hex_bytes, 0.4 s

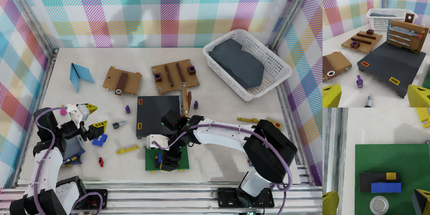R -7 902 301, -49 85 -20, -5 20 98, 76. L -233 779 417, 78 21 59, 60 -1 -80, 69. Camera 967, -1 87 50, 100 1 0

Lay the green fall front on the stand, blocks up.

7FC8038838008008002C380080080080080080040C
